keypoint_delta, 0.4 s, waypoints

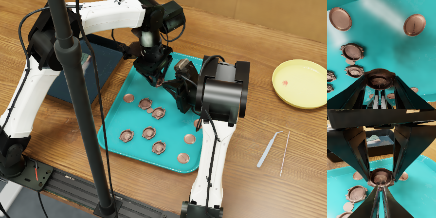R 7 932 763, -79 26 55, 58 3 82, 2. L -20 925 782, 11 99 -9, 57 1 82, 37. Camera 999, 0 81 59, 100 0 0

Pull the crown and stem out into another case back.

R525498475508508506503507498 L500501501493499490506499508
